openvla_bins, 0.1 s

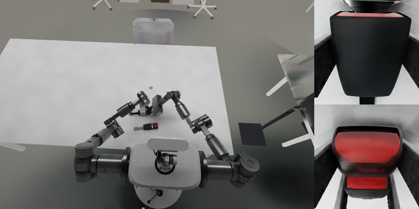R -64 66 1481, -51 43 75, 9 89 -45, 50. L -124 71 1478, -1 46 89, 11 88 -46, 50. Camera 1359, 1 -47 -88

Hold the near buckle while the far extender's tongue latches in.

127 127 128 128 128 128 106 128 128 129 128 128 128 115
